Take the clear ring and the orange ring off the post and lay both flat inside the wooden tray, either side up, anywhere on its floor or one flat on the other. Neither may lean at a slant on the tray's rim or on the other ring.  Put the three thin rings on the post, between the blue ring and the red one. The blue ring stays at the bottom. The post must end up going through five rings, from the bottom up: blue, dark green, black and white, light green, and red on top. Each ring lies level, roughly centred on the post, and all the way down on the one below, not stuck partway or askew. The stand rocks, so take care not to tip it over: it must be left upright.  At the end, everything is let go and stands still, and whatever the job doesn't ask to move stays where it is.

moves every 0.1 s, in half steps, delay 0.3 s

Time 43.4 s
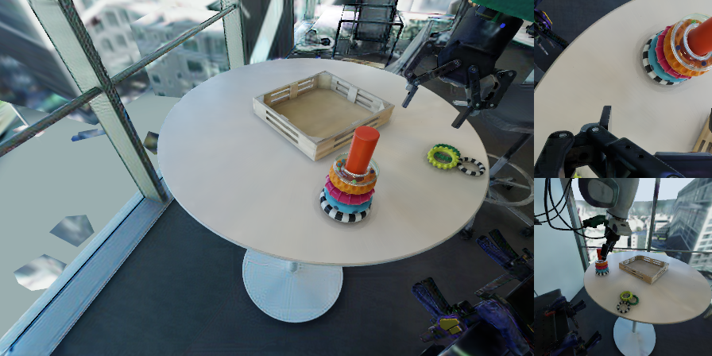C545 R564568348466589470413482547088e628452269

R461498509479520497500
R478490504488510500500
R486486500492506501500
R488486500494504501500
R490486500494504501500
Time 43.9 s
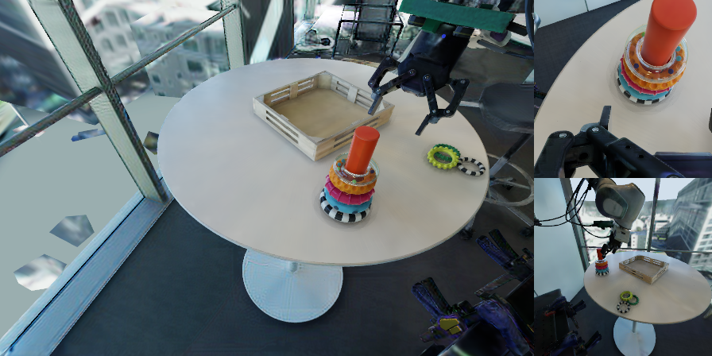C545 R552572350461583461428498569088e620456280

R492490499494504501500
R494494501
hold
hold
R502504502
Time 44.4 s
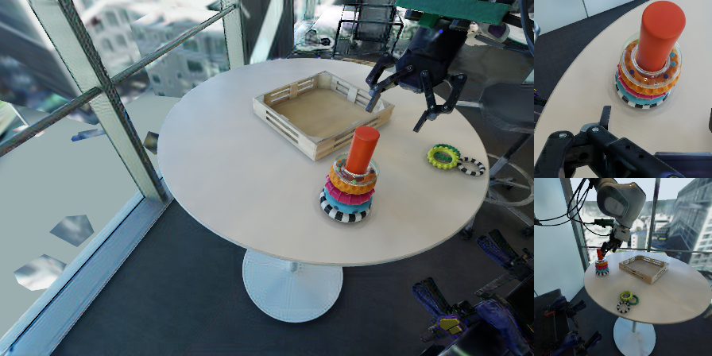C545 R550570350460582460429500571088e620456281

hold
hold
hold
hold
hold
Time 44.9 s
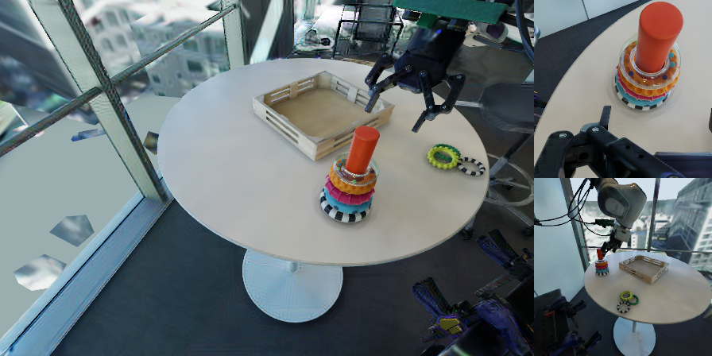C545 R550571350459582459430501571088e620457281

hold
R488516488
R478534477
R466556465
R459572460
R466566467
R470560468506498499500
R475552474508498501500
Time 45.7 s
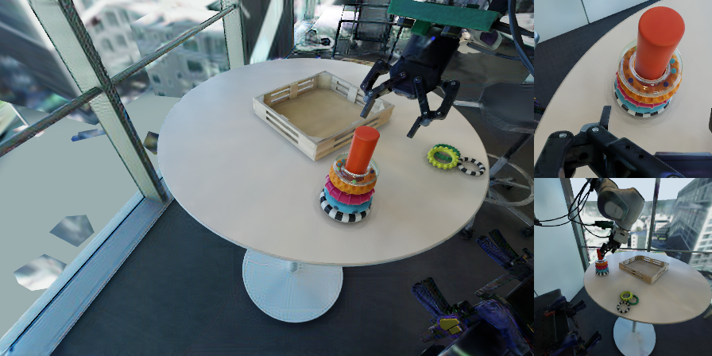C545 R547574347459581458430502572088e619457282

R480546477508498501500
R485540480508498501500
R485532480506498501500
R487526482506498501500
R487522484506498501500
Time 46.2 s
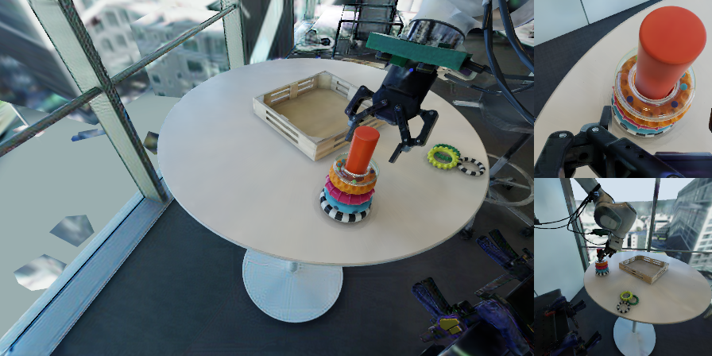C545 R541583342459581457430502572088e615459284

R492518487508498501500
R492518487508498501500
R492516487508498501500
R491516483508498501500
R494516487506498501500
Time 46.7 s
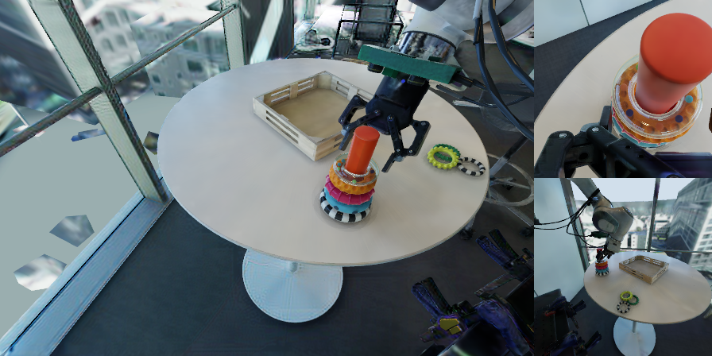C545 R538586339459581457430503571088e613460284

R496514488506498501500
R501512494506500501500
R501512496508500501500
R504512497508498501500
R503510495508498499500
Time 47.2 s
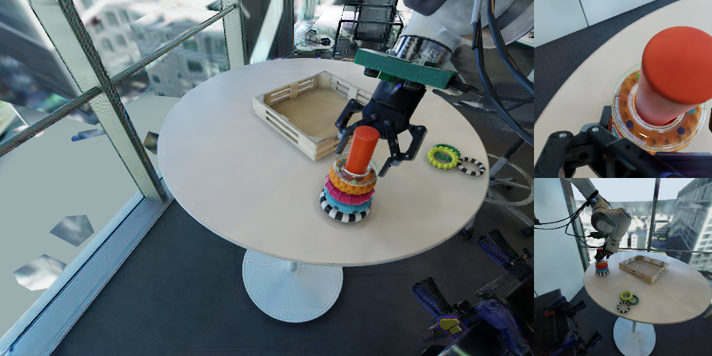C545 R537586337459581457430502571088e613460284

R503508493
R503504495504498499478
R504498497502500500478
R504494499500500500480
R504494499500500500484
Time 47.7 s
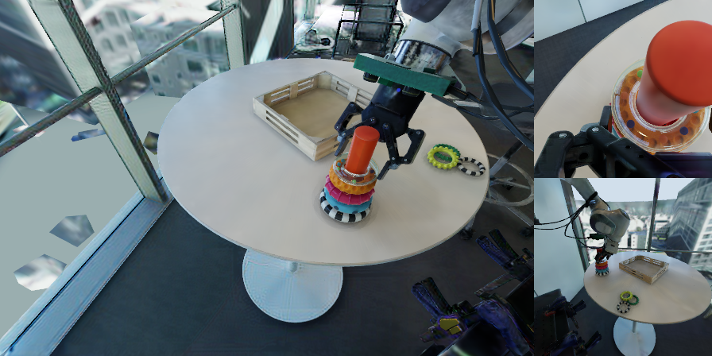C545 R537588337459582459430501571087e612460284

R504494499500500500484
R504494499500500500484
R502496502
R502496500
hold
hold
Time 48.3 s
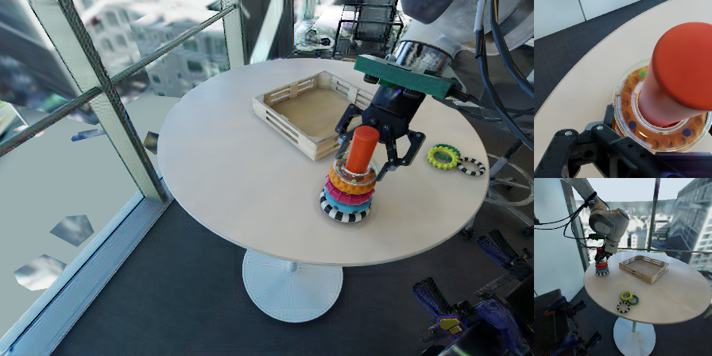C545 R537588337459582460430500571083e613460283

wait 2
R504484497
R507468495
R509444492
R511424490
R511410490
R513402490
R513398490
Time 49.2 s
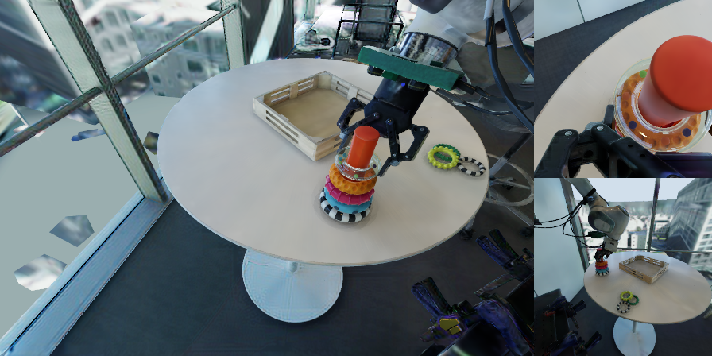C545 R537584337458581460429499571083e614458281

R513398492
R512400496499502494490
R509402503499502494490
R497428541499514494490
R486454577497524494490
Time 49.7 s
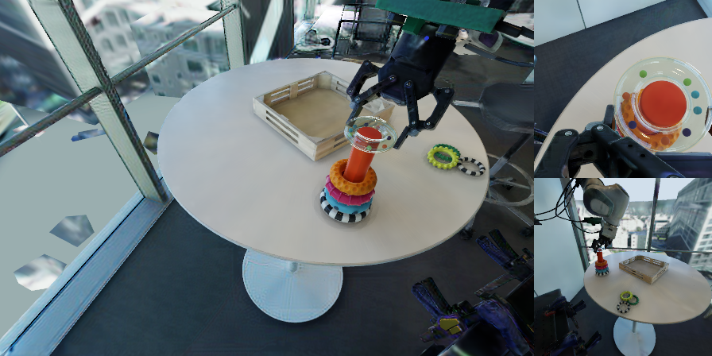C545 R538566336458581460429498570083e621454273

R474496624497536492490
R465530658495544493490
R453554684495550495490
R441568696493554497490
R436572701493554497490
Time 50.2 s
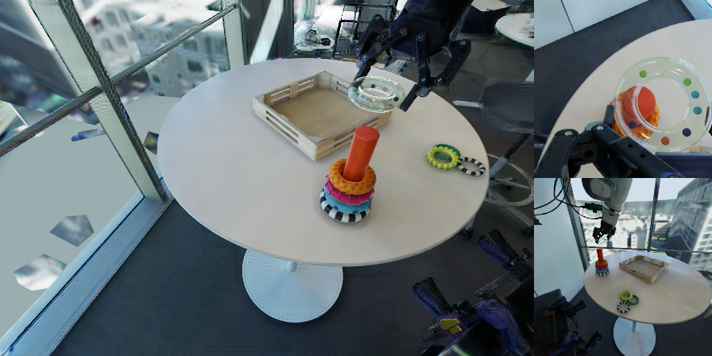C545 R537553344453582466437497578083e623453271

R434570701494556499490
R434570701494556499490
R434570700494556501490
R437580695496556501490
R439592693496556501490
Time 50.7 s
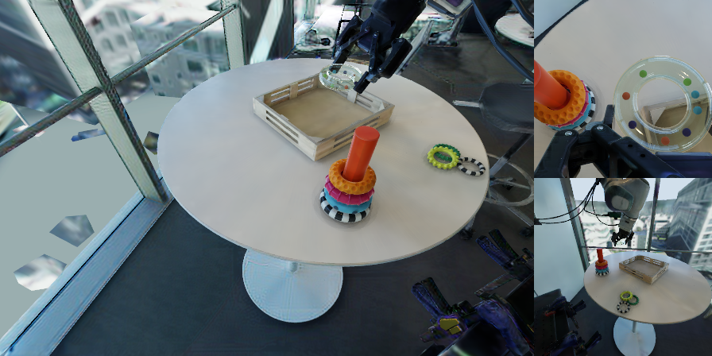C545 R530562375446582482465498594083e614461287

R441612682496556501490
R442626674496556503490
R449638644496546503490
R454644617496536503490
R465638583496524503490
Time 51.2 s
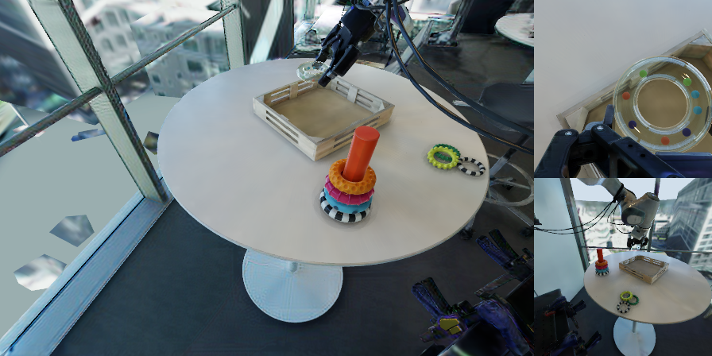C545 R523574406444583501498498600083e603477303

R471628559499516504490
R478606540499510504490
R481586530499508506490
R482564523499506506490
R483548521499504506490
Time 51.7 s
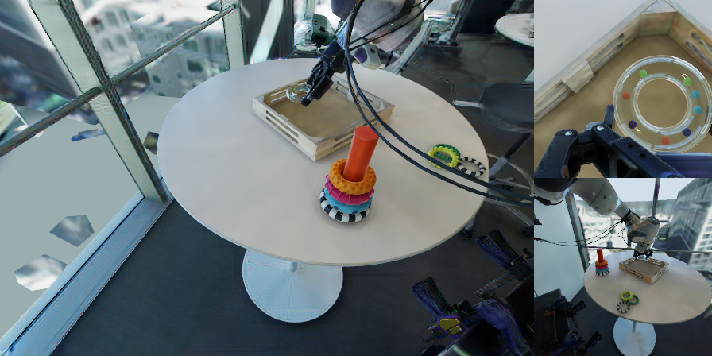C545 R519597420446583509515499599083e596496313

R485540519499502506490
R487536516499502506490
R488530516499502506490
R490526514499502506490
R490522514499502506514
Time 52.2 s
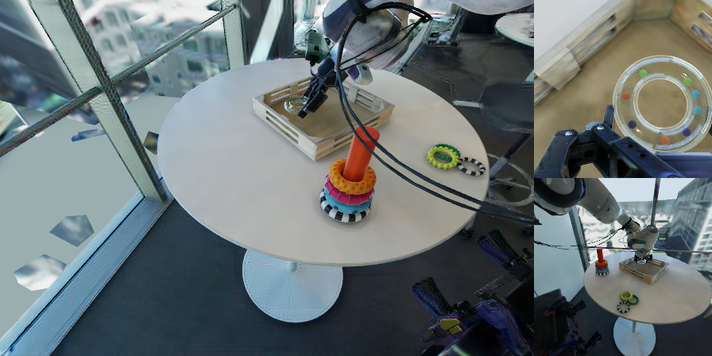C545 R518606422446584510517499599083e594503316

R490518512499502506506
R502516510499502506506
R511514506499502506500
R513516506499502506500
R509514505
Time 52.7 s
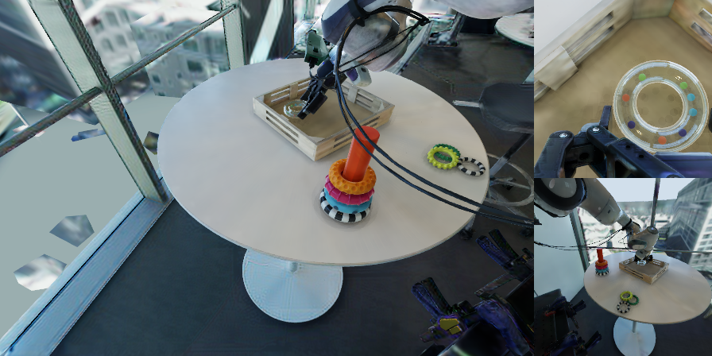C545 R518607422446583510517499599088e594504316

R504514499
R499516496
R497516494
R499516496
R502514498
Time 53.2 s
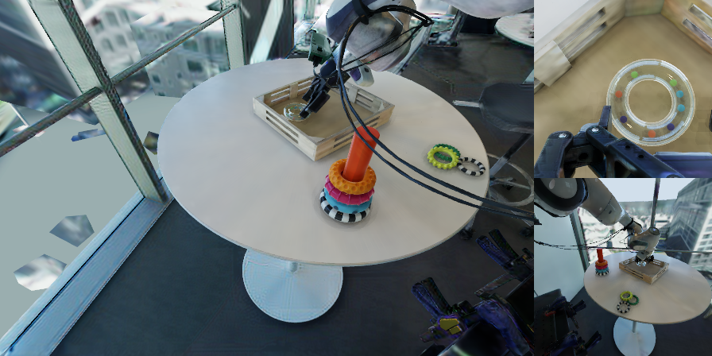C545 R519607424444582510517499598089e595504317

R504510499
R502504500
hold
hold
hold
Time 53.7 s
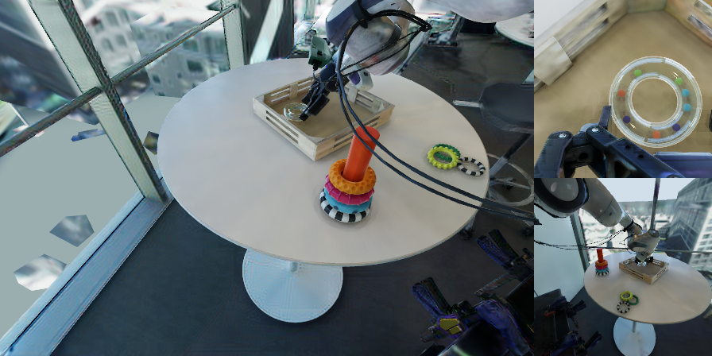C545 R519609423444582510518500598089e596505318

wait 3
R506474499
R510448498
R517402491
R524362484
R559368440495502497500
R593390398493502495500
R622430358491504493500
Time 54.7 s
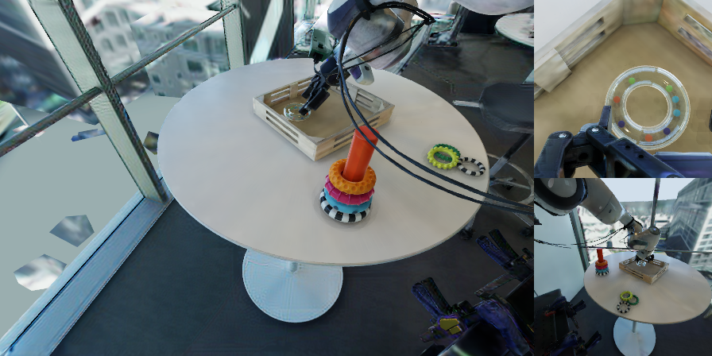C545 R519603425442581512518498598089e597501316

R641456335493504493500
R643470322495504495500
R640472315495504497500
R622468305497504496500
R605462300498504498500
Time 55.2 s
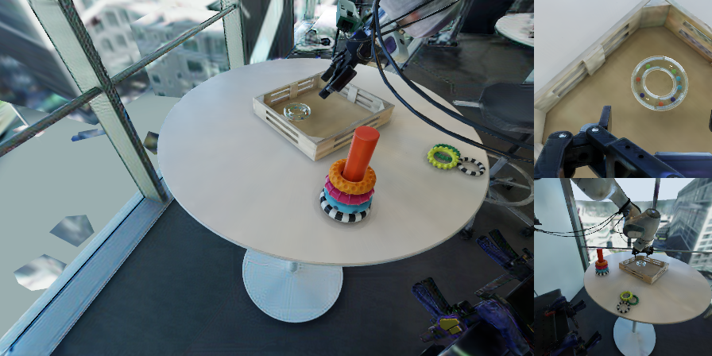C545 R532586412443581513520499598089e604479305

R577458295500504498500
R555456292500506500500
R530454292
R515456295
R504456303502504500500
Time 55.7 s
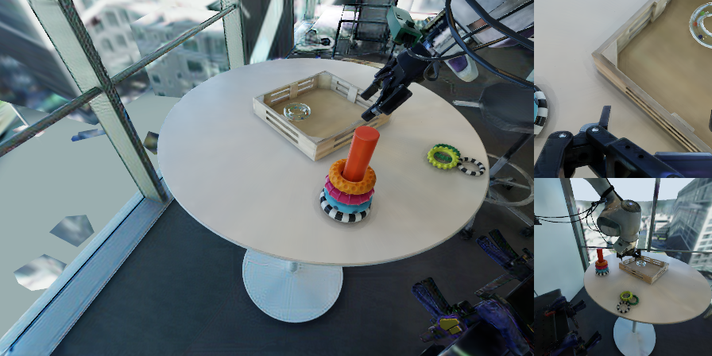C545 R550583381444582513522500597089e616460286

R499456310502506500500
R500460344500508502500
R499462374498508502500
R504468424499508504500
R504474463499506504500
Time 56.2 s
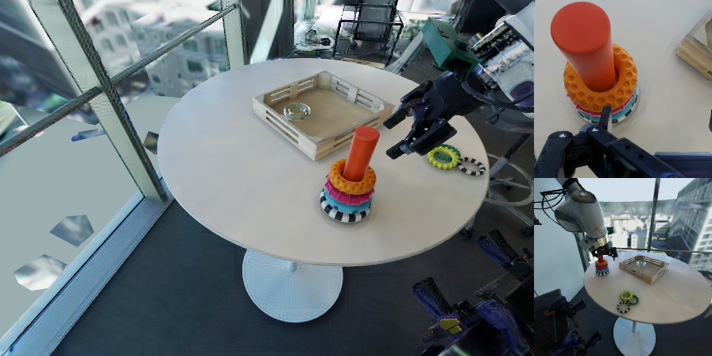C545 R550579346446583514523499597089e626451263

R500480490499506504500
R498484500497506505500
R494486503497506505500
R492488503497506505500
R492488503498504502500
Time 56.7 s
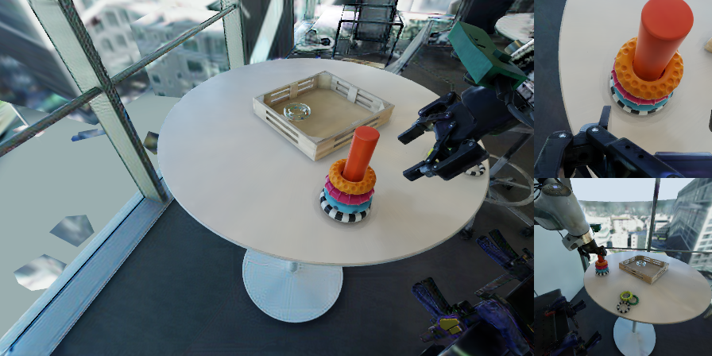C545 R551576333446583515524498597089e633450252

R492488503
R494490501
R494494501
hold
hold
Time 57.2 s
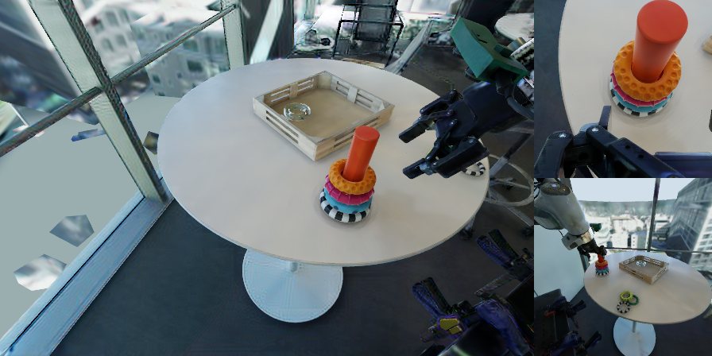C545 R551575333445582515527500596089e634450251

hold
hold
hold
hold
hold
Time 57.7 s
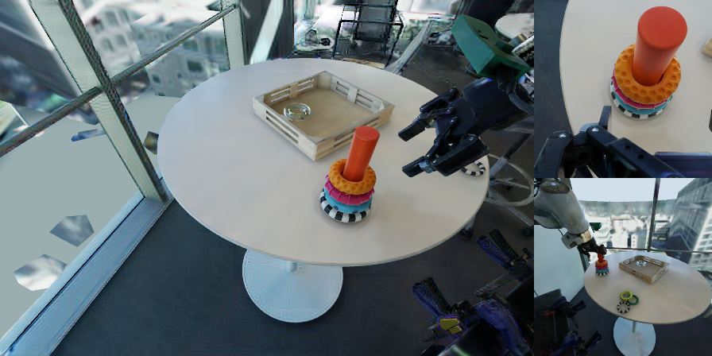C545 R551574333445582515526499596089e634449251

hold
hold
hold
hold
hold
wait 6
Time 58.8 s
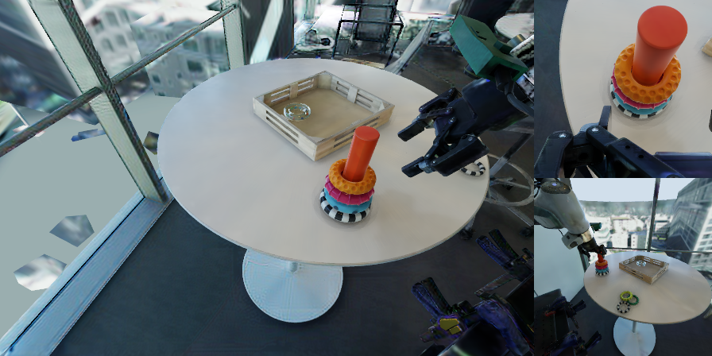C545 R551575333445582515526499597089e634450251

hold
R492518503
R483538505
R469562509
R464578514
R470570517
R471566519
R473556521
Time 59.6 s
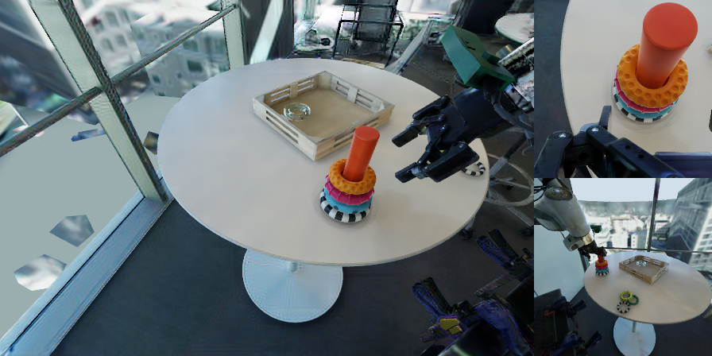C545 R548578333444582514526501596089e630450255

R475548518
R478538514
R480530511
R482522511
R483516509
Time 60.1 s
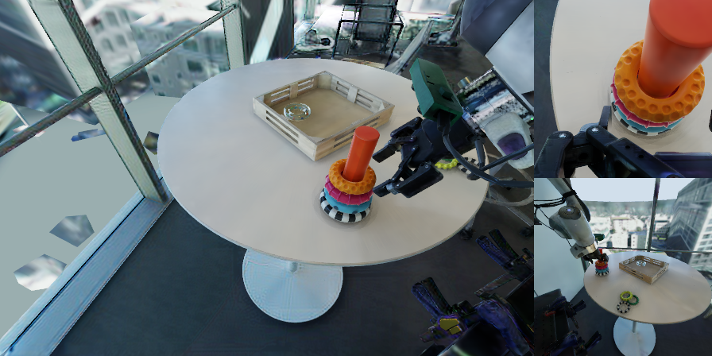C545 R543589334445582513526502597089e620452265

R489510506
R489508506
R487508504
R485506505
R487506504
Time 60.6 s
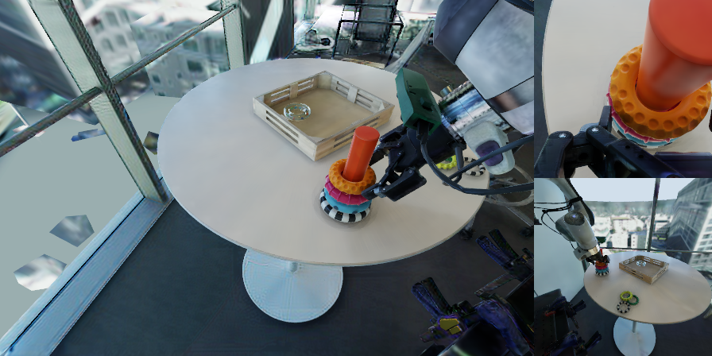C545 R540593336445582513526502597089e615454270

R492506501
R498504500
hold
hold
hold
